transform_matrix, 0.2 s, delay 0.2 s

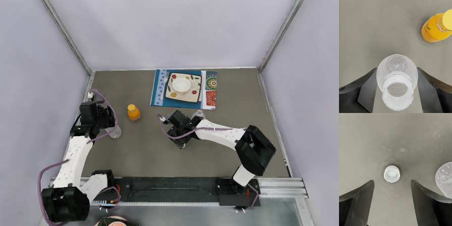R 217 -47 59, 25 29 -92, 77 -64 0, 60. L 291 323 156, 73 5 -68, 7 -100 0, 60. Camera -141 -25 964, 50 4 -87, 1 -100 -4
right matrix: 0.591 0.768 0.246 0.217 0.711 -0.641 0.290 -0.047 0.381 0.003 -0.925 0.059; gripper: 0.060
left matrix: 0.676 0.068 0.733 0.291 0.049 -0.998 0.048 0.323 0.735 0.004 -0.678 0.156; gripper: 0.060

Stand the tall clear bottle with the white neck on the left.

right matrix: 0.598 0.768 0.229 0.214 0.721 -0.640 0.265 -0.051 0.351 0.007 -0.937 0.054; gripper: 0.061
left matrix: 0.676 0.067 0.733 0.291 0.048 -0.998 0.048 0.323 0.735 0.003 -0.678 0.156; gripper: 0.087
